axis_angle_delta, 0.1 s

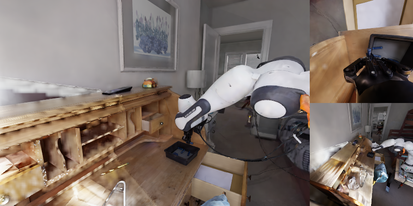R 732 -83 79, 13 -33 -94, -24 90 -35, 14. Camera 167 679 543, 75 -63 -21, -64 -76 -1

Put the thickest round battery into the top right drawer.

position: -4.3 -1.4 1.3; rotation: 0.75 0.32 0.58 6.8; gripper: 0.0
